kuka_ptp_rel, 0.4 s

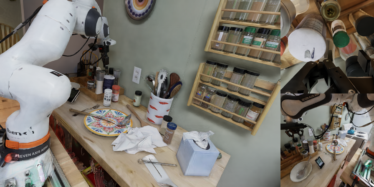R joints 37 38 8 -70 -17 114 67, 592 490 201, 18 -6 -98, 31 95 0, 49. Camera -88 -514 523, 69 62 -38, 71 -68 18

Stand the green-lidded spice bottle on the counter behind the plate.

PTP_REL {A1 -0.09, A2 0.25, A3 -0.13, A4 -1.52, A5 -0.13, A6 1.82, A7 0.31}
GRIP(49.6)
